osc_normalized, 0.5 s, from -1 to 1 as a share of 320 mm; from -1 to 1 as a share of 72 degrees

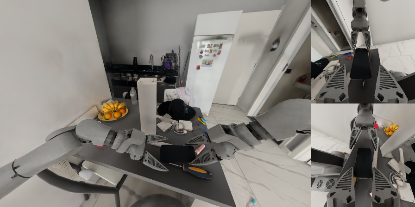R 298 -139 132, 24 57 -78, 96 -1 28, 73. L 303 -24 123, 6 -88 -47, -95 10 -29, 119. Base. Camera 39 26 524, 89 -1 -46, 0 -100 0

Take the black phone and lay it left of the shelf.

[0.000, 0.000, 0.000, 0.000, 0.000, 0.000, 0.47, 0.018, -0.058, -0.042, 0.001, -0.008, 0.000, -0.98, 0.000, 0.000, 0.000]
